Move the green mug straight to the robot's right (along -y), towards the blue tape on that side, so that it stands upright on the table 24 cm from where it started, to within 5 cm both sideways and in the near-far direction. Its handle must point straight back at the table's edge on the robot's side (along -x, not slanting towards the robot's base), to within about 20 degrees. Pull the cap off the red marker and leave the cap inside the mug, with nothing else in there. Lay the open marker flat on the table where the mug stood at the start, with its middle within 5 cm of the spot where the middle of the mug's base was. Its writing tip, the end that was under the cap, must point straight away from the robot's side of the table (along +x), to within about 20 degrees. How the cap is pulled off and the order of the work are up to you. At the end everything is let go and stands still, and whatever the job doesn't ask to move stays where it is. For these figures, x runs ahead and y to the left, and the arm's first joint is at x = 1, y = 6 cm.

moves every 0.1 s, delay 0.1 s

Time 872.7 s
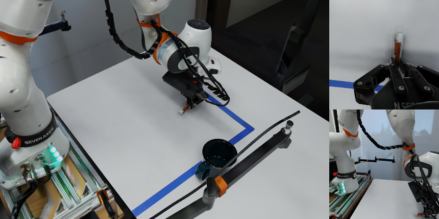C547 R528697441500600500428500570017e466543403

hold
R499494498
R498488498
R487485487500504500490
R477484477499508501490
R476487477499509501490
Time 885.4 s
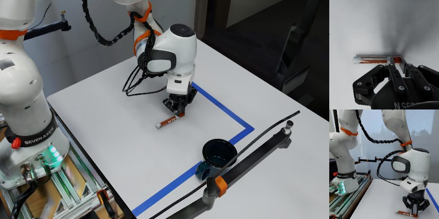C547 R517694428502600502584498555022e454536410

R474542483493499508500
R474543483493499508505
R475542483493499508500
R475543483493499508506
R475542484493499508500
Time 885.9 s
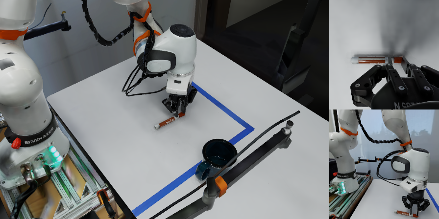C547 R517694428502600502584498555029e454536410

R477538485493499507511
R480533487494499506507
R482527488495499506513
R485521490495499505508
R486516491496499504514
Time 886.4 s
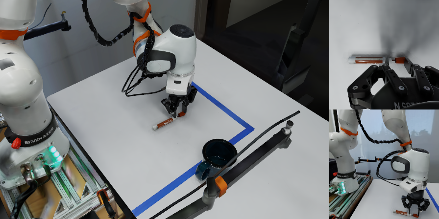C547 R516694428501600502584498555048e454536410

R488510493496499504508
R488510493496499504506
R489509493497499504500
R489509493497500504500
R489512493497500504500
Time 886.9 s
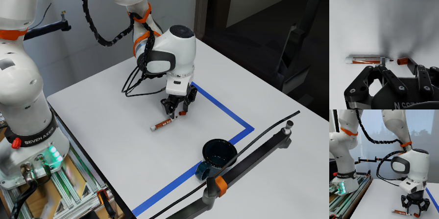C547 R516695428501600501584498555057e454536410

R500500500500500500500
hold
hold
hold
hold
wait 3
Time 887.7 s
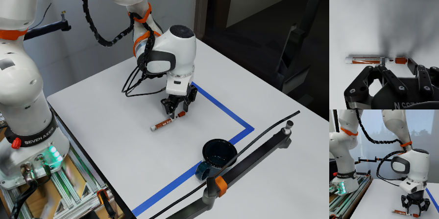C547 R516695428501600501584498555057e454536410

hold
R500495500
R500490500499500502500
R502486502499493502493
R504482503499486502493
R505480504499481502494
R505479503499478502500
R504481502499481502500
R502483500499484503500
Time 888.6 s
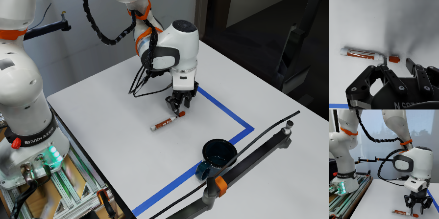C547 R520691431502600501571497571049e454535409

R500487498498467503484
R498489497498449503484
R496491497498436503487
R496492496499430503500
R496491496499427502500
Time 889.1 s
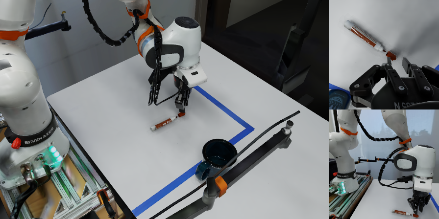C547 R520690431502600501526499597033e455534406

R496491495498426502500
R496489495498442501500
R496488496498458501500
R496489496498476501500
R495490496498487501500
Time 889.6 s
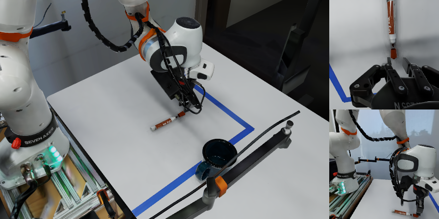C547 R521690431501600501452499588033e457534401

R494491495498493502500
R494491495498496502500
R495491494498497502500
R495491493498498502500
R496492494
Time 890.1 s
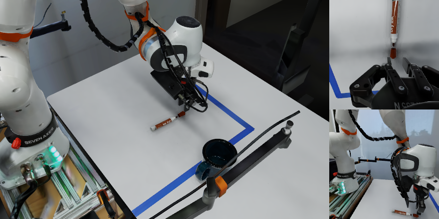C547 R520689431500600501445499584033e457534400

R496494496
R497497498
R497500499
R498501499
R498502500
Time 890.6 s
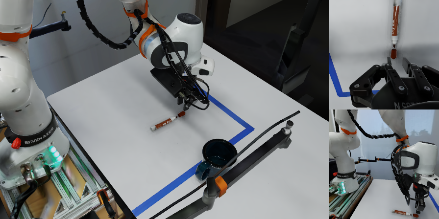C547 R520687430499600500445500583033e455532399

R500501500
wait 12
R501505500
R501510500
R500516499
R500521498500501500500
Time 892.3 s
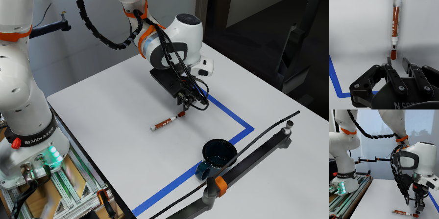C547 R519687430499600500445500583033e455533399

R499524498
R500523498
R501521498
R503519499
R504518499
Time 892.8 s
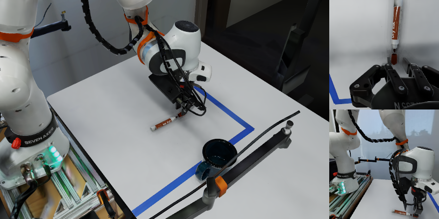C547 R518693429499600500445499583033e458535400

R505517500
R505516500
R505513500
R505511500
R505509500
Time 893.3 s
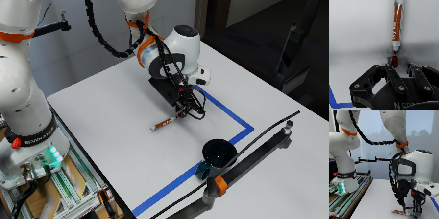C547 R518696429499600500445499584033e461537401

R505508500
R504508500
R504508500
R503507500
R503505500
R501503501
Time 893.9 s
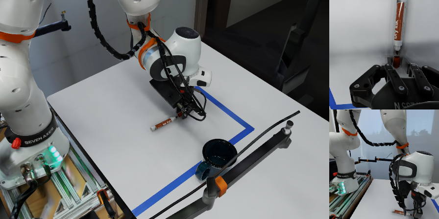C547 R519698429499600500445499584033e462538402

hold
hold
R499498501
hold
R500498499
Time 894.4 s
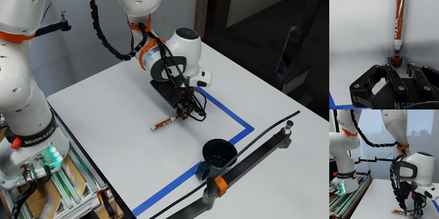C547 R519698430499600500445500584033e463539402

R500498499
R500498499
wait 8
R498500499
R498500499500501500466
R498500499500501500466
R498500499500501500470
R498500499500500500480
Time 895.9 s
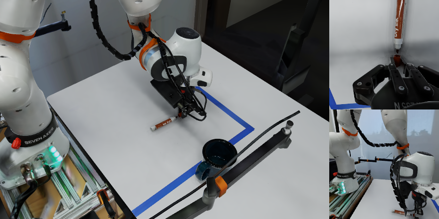C547 R520698430499600500446500584018e462539402

R498500499500500500482
R498500499500500500482
R498500499500500500482
hold
hold
hold
